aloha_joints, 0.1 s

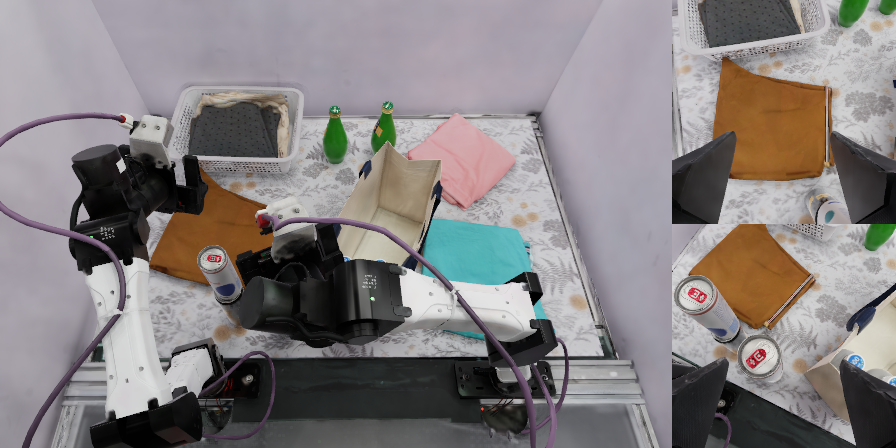R joints 92 110 131 -72 57 46, 112 118 357, 83 37 -42, 41 -91 1, 86. L joints 15 56 75 -48 25 13, 279 318 341, 88 -19 -44, -20 -98 1, 78. Camera -193 39 971, 52 0 -86, 0 -100 -1
[0.266, 0.984, 1.311, -0.839, 0.430, 0.220, 0.90, 1.610, 1.921, 2.288, -1.263, 0.992, 0.807, 0.99]

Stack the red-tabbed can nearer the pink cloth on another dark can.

[0.266, 0.984, 1.311, -0.839, 0.430, 0.220, 0.90, 1.608, 1.932, 2.286, -1.255, 0.984, 0.807, 1.00]
